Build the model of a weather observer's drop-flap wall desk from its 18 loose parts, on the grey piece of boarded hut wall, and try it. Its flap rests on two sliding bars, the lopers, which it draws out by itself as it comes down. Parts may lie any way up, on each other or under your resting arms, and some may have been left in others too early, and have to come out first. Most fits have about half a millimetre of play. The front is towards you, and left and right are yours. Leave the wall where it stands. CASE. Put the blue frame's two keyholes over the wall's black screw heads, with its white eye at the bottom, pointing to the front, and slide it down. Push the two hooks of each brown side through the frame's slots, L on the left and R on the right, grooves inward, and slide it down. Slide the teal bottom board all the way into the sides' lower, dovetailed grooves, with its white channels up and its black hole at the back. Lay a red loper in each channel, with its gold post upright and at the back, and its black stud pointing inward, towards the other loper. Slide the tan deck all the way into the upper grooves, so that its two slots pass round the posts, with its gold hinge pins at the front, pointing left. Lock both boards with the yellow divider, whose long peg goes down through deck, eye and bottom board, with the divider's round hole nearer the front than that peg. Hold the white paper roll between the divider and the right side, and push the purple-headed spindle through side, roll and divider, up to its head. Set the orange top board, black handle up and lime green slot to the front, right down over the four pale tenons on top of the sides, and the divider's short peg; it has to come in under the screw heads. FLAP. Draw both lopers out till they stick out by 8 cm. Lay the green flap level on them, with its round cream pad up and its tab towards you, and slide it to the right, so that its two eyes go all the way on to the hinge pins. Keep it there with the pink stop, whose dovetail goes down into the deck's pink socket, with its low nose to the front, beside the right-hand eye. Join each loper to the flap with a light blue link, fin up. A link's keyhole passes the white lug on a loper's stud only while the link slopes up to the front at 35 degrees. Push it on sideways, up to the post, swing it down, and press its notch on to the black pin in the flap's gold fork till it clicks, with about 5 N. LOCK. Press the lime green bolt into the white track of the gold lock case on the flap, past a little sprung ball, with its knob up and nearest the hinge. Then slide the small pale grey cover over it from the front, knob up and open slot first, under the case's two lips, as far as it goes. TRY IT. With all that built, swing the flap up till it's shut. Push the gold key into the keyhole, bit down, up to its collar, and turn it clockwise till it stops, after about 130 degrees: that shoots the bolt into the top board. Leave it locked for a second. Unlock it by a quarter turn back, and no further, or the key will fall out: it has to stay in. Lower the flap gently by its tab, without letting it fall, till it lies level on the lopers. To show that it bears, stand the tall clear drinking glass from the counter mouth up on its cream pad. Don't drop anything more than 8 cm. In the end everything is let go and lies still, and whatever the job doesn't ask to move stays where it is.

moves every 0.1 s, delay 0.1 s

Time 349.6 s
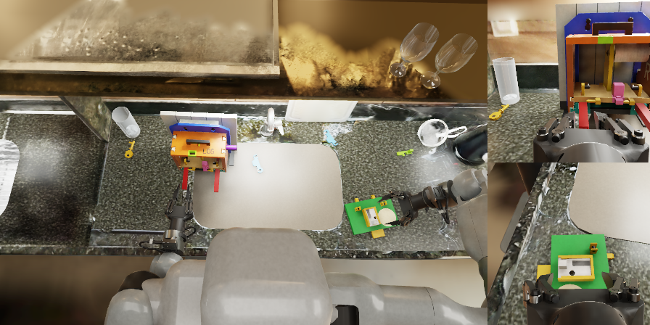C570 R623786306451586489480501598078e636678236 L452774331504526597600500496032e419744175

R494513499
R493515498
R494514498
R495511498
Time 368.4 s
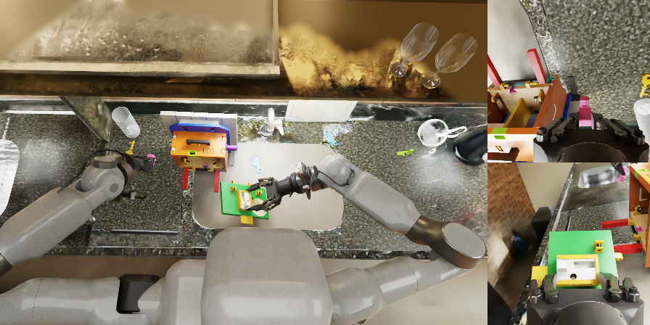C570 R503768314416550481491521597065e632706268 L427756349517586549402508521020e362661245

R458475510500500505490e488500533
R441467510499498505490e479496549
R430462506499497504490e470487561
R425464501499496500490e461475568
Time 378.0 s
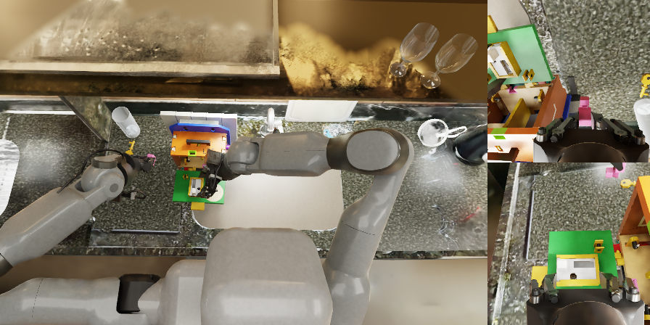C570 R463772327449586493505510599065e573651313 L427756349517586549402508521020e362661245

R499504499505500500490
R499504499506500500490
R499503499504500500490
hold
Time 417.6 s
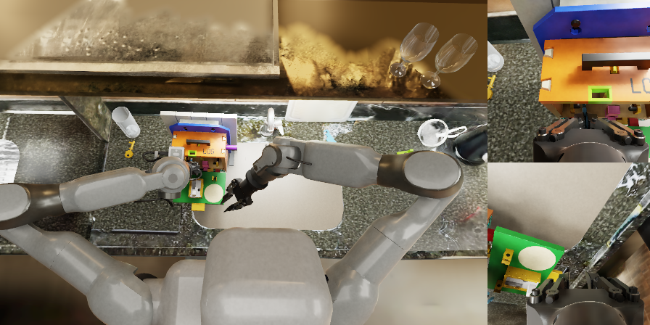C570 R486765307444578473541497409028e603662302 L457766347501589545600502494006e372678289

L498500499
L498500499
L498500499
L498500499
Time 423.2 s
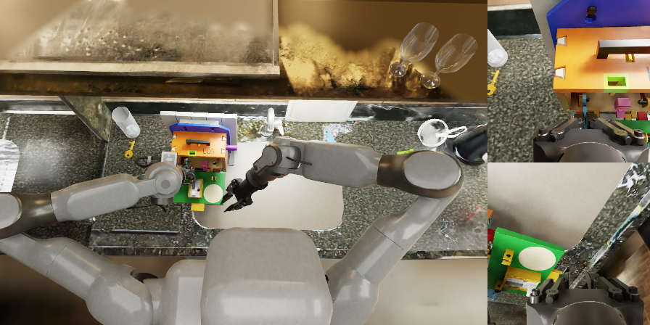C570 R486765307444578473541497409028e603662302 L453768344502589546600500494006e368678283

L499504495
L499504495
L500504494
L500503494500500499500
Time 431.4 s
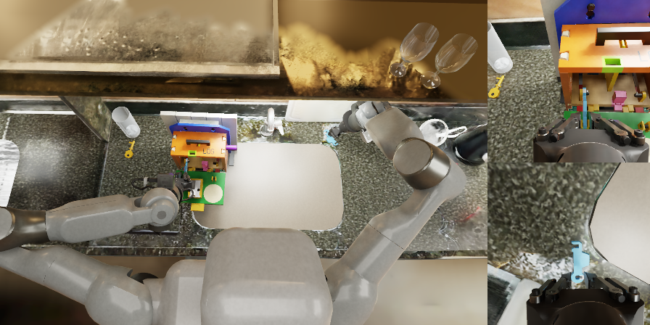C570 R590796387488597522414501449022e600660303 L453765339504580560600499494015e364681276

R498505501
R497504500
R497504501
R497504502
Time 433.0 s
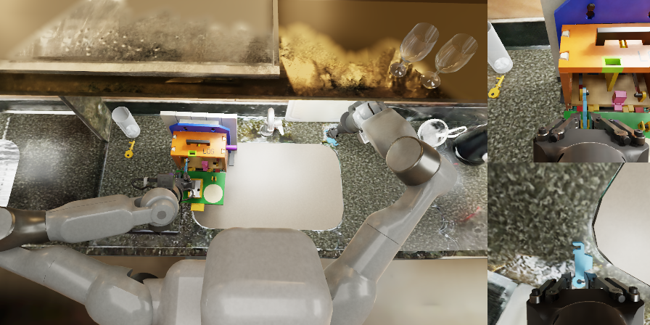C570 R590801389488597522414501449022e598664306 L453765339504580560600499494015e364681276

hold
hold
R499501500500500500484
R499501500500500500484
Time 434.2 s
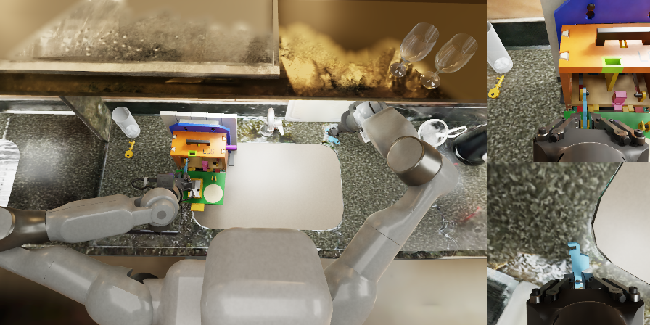C570 R590798389488597522414501449014e598662306 L453765339504580560600499494015e364681276

R500489500
R500495499
R500498499
R500499499
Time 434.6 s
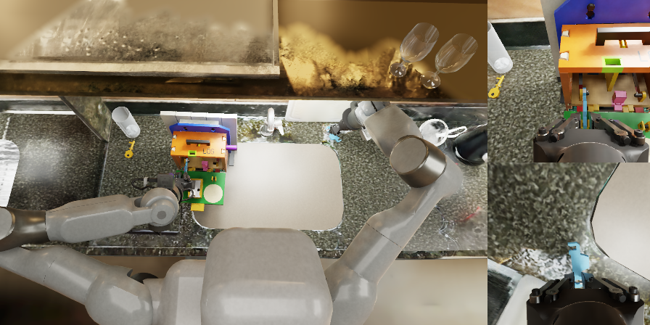C570 R590795389489597522414501449014e599660304 L453765339504580560600499494015e364681276

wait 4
R500495499
R501490498
R501492499
R501497500
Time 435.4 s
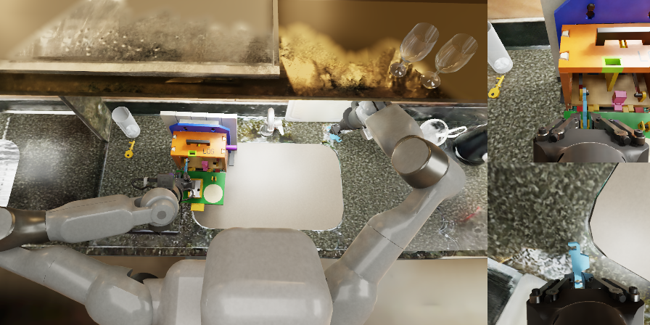C570 R590793388488597522414501449014e599658303 L453765339504580560600499494015e364681276

hold
hold
R498500499500501501490e502500498
R491501495500503505490e505499496
R480501490501506510490e509498492
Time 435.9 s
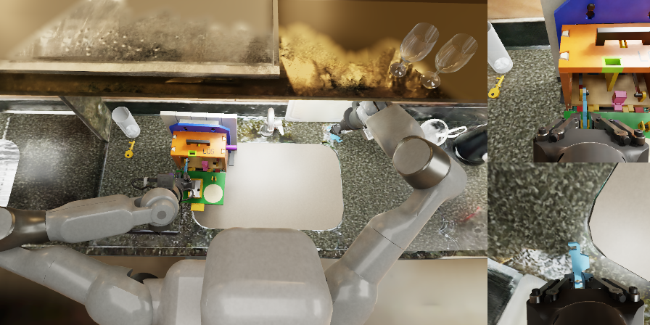C570 R589792387487597522413500450014e600658302 L453765339504580560600499494015e364681276

R471499486501509514490e513497487
R464497481500512517490e517497484
R458494480500514520490e519498481
R454490477499516522490e521499478
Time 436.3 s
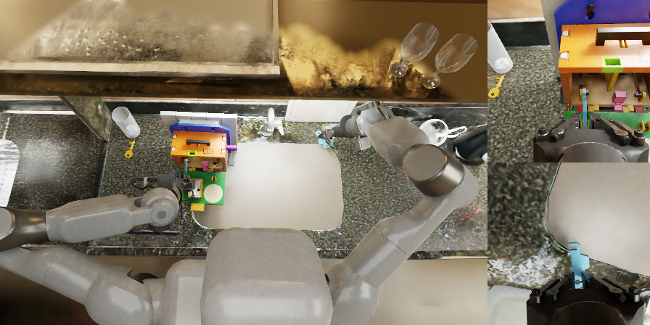C570 R575792382470592526409480463014e605657297 L453765339504580560600499494015e364681276

R452485476498519523490e522500475
R450481476497520524490e523501473
R451478476495521525490e523503473
R453476476493521524490e522505472
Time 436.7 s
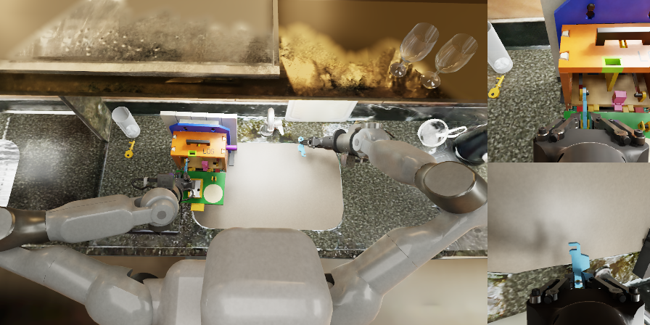C570 R555785373449579534415449490014e613657288 L453765339504580560600499494015e364681276

R456475475492520523490e521506472
R458474474491519522490e519507473
R462475474490517520490e517507475
R465478475490514518490e515508478
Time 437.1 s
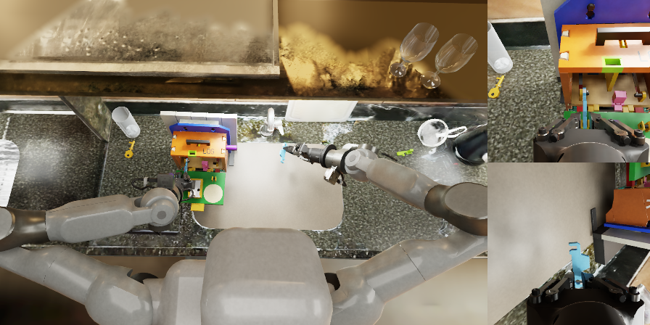C570 R537775363437565542437425521014e621659278 L453765339504580560600499494015e364681276

R470481477491512516490e512508481
R476484480492510513490e510507484
R483489484493507509490e507506488
R490493491496503505490e504504493
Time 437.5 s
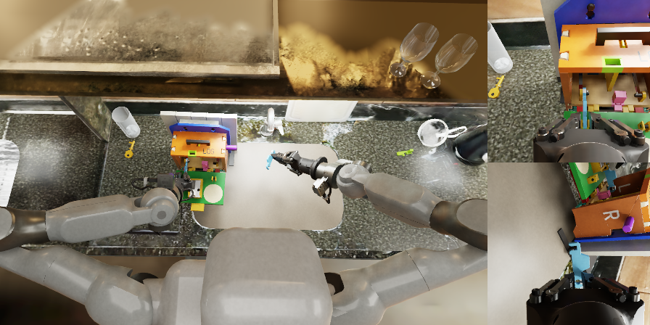C570 R526768354431557544458419540014e626662271 L453765339504580560600499494015e364681276

R496497497e502502497
hold
hold
hold
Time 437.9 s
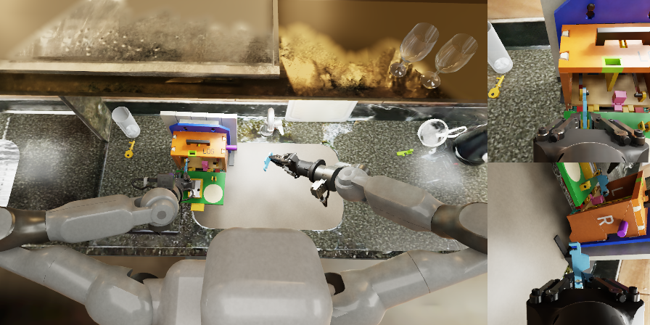C570 R524767352430556544461418543014e627663270 L453765339504580560600499494015e364680276

hold
L514493499498501496505
L528486499495503492505
L532481503496504490500
L532483505498504490500
L533486503499505490500
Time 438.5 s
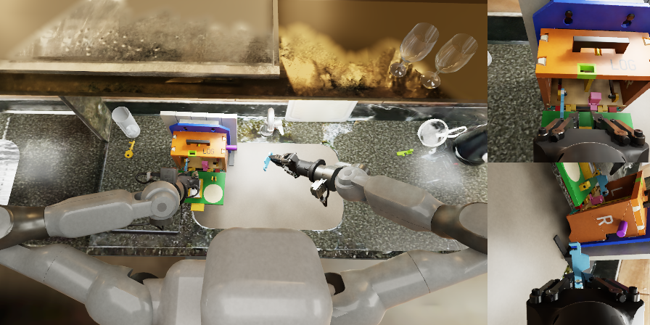C570 R524766352430556544461418543014e627663270 L464761338516582555599487491020e365679277

L534488501500505490500
L520493501500503494500
L521497500501503495500
L531498501503504493500
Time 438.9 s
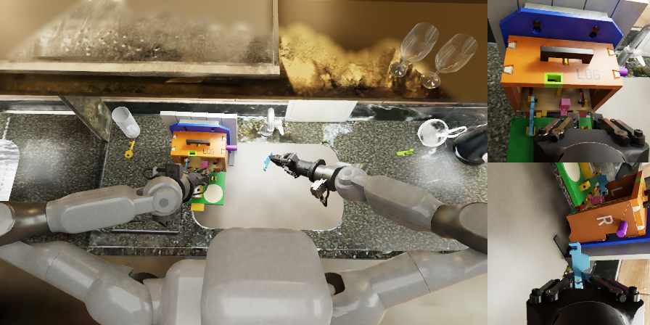C570 R524766352430556544461418543014e627663270 L475756339529579554596475485020e367678280

L536498500504505491500
L521500499502503495500
L521502500502502496500
L531502503504503493500
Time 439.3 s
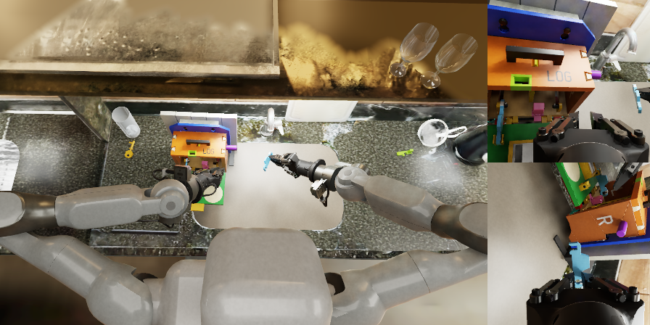C570 R524766352430556544461418543014e627663270 L487755339539573556592467478020e370679286

L536505502504504492500
L521505501502502496500
L521506502501500497500
L530505506502499494500
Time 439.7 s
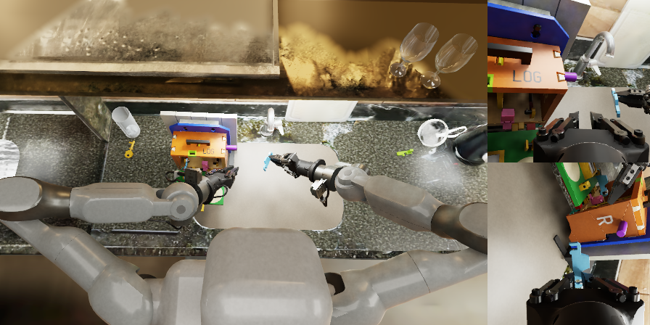C570 R524766352430556544461418543014e627663270 L498756340547567558588461473020e376681295

L532506505501500494500
L521505504501501496500
L518503505500500497500
L517504504499498497500
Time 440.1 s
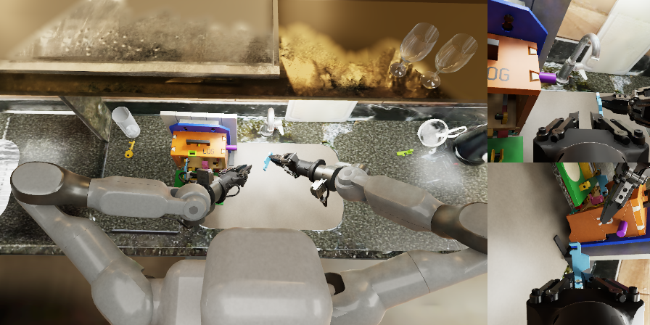C570 R524766352430556544461418543014e627663270 L509757342552562559585455473020e383683304

L516503504500498497500
L513503503500499497500
L511502503
L509502503500499498500
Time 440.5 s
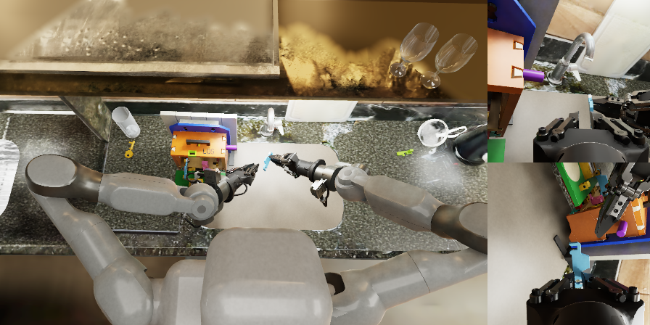C570 R524766352430556544461418543014e627663270 L515758344553560560584451474020e388686308

L508501503
L506502502
L505501502499500499500
L505502501
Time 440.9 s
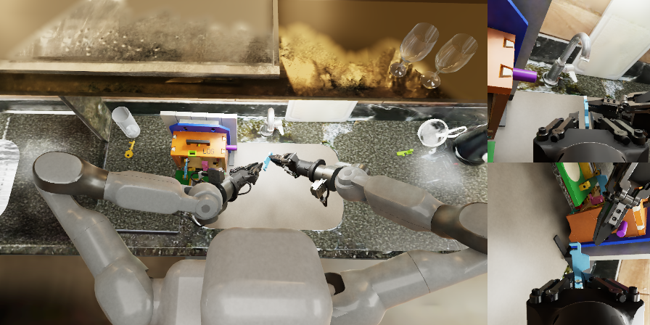C570 R524766352430556544461418543013e627663270 L518758345554559560583450475020e391687310

L505501501500499499500
L505501501
L503501501
hold
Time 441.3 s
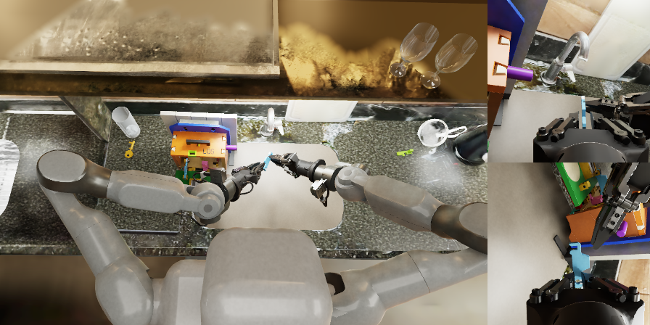C570 R524766352430556544461418543013e627663270 L519759345554559560582449476020e392687312

hold
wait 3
L504504504499500500500
L506507507
L506507508
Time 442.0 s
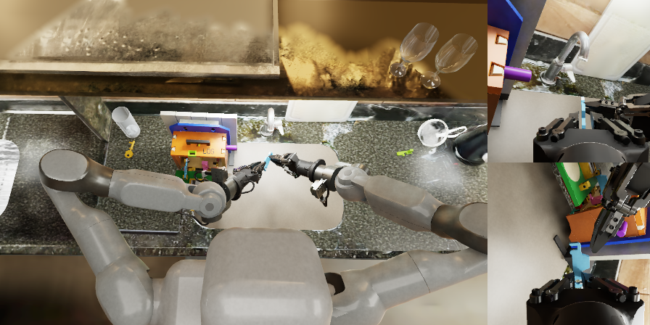C570 R524766352430556544461418543013e627663270 L520760346554559560582449476020e393688312

L505506506499500500500
L504505504
L503504503
L503503502499501500500
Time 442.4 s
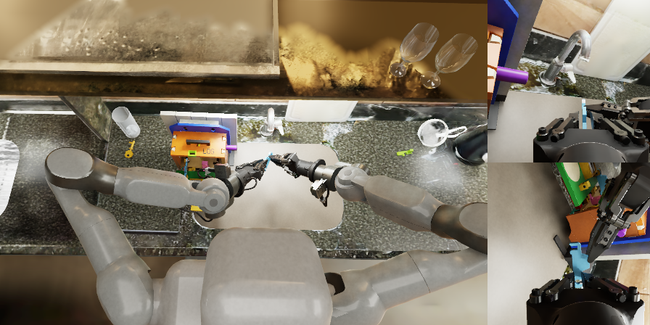C570 R524766352430556544461418543013e627663270 L522762349554559560583449477020e395689314

L503503502
L502503503
L503504502
L502503501
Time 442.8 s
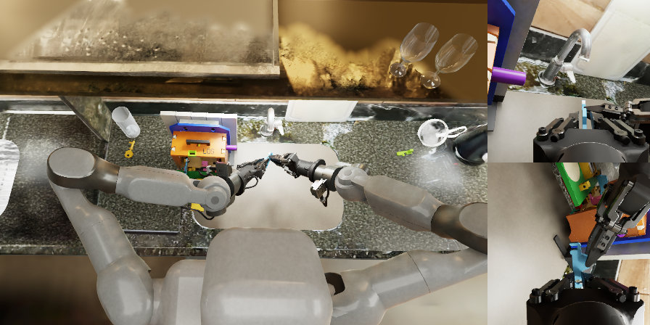C570 R524766352430556544461418543013e627663270 L523763350554560559582448477020e396690314

L501502500
hold
L501501500500500501481
L500500500500500501481
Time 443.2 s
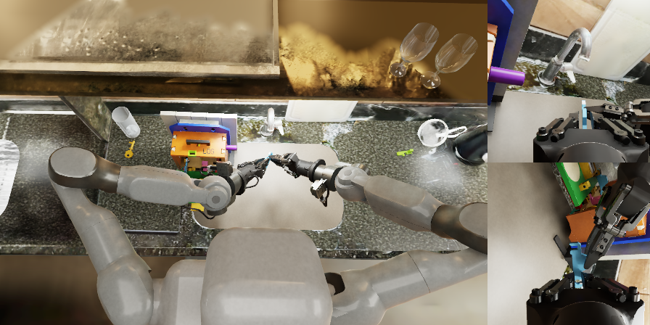C570 R524766352430556544461418543013e627663270 L524763350554560559582448477015e396690315

L500500500500500500490
hold
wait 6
R500500500500500500516
R500500500500500500516
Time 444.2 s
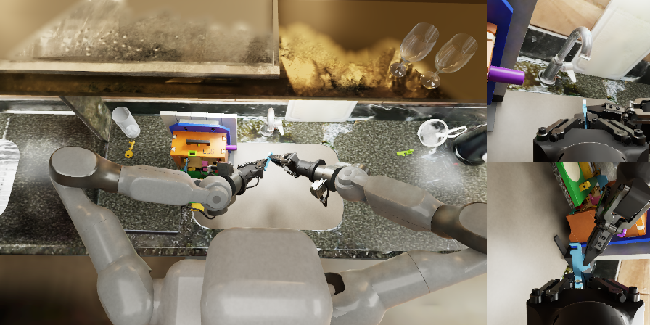C570 R524766352430556544461418543014e627663270 L524764350554560559583449477006e397690315

R500500500500500500512
hold
hold
hold
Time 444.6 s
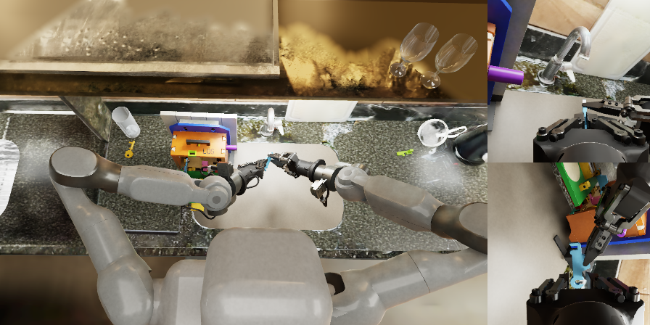C570 R524766352430556544461418543027e627663268 L524764350554560559582449476006e397690315

hold
R508493495
R516487489
R520482488
R521481489
R513487495e508505472
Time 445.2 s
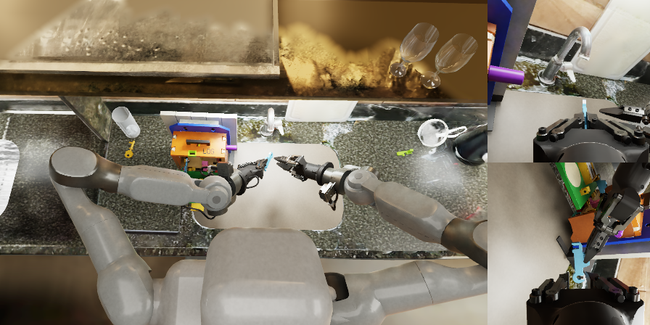C570 R530762348430557543461419543027e630662259 L524764350554560559583449477006e397690315

R505494501e505508486
R499497501
hold
hold
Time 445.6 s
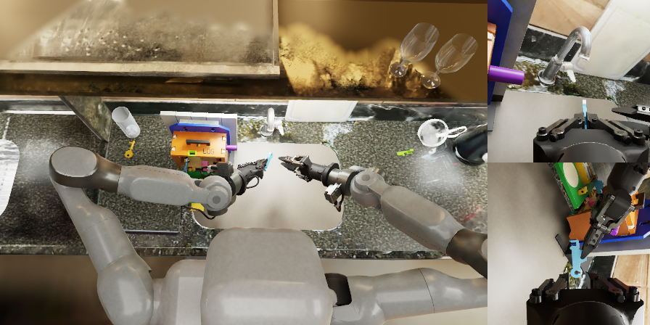C570 R533760347430556544462418543027e632664253 L524764350554560559583449477006e396689314

hold
L490488486498505505496
L480477473496511511496
L476475474498509511496
L473483480500505510496
L472489479499504511496
